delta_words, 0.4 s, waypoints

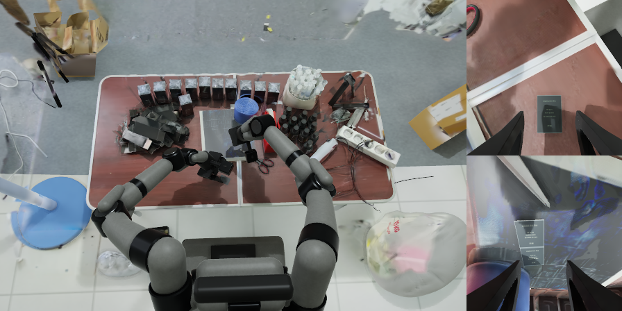R 43 1223 517, -18 95 27, -93 -7 -36, 41. L -18 1224 356, 55 79 -26, -44 1 -90, 45. Camera 1272, 2 94 34, 100 -2 0

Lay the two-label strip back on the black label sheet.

R right 21 up 64 near 37 tipright 2 open 1 L left 60 up 56 away 1 tipnear 1 tipleft 1 open 1
